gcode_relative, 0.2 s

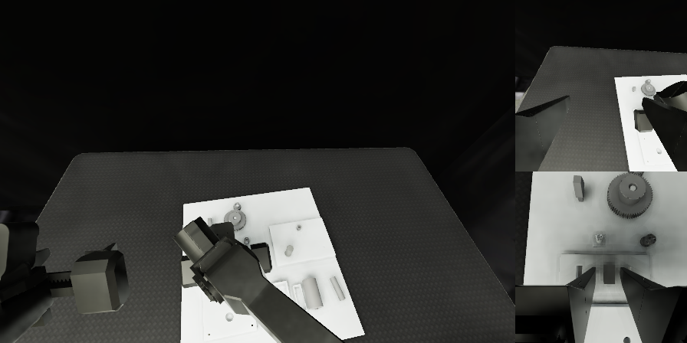R 411 68 31, 42 5 -91, 11 -99 0, 29. L 354 254 277, 75 2 -66, 3 -100 1, 86. Camera 232 25 602, 61 -6 -79, -7 -100 3

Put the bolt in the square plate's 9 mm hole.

T1 G91 G1 X0.0 Y0.0 Z0.6 A-0.3 B0.0 C0.0 S25.2
